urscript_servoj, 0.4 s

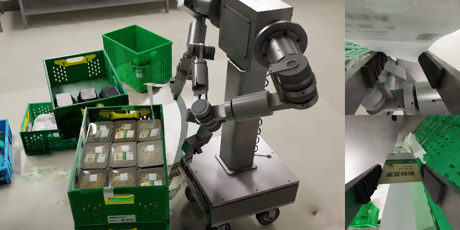R joints 124 -113 -141 -27 -5 85 -41, 209 -45 511, 17 -31 -94, 94 34 6, 54. L joints 28 105 -11 -86 -52 97 -72, 271 -91 885, 9 -30 -95, -60 -78 19, 45. Camera 869 1471 1905, -28 -77 -56, -94 34 0
servoj([2.1698, -1.9670, -2.4653, -0.4701, -0.0808, 1.4845, -0.7076]) # right
rq_move(112) # right
servoj([0.4970, 1.8283, -0.2001, -1.4949, -0.9017, 1.6958, -1.2652]) # left
rq_move(135) # left

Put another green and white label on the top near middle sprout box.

rq_move(128) # right
servoj([0.4873, 1.8176, -0.1791, -1.4988, -0.9179, 1.6734, -1.2851]) # left
rq_move(156) # left
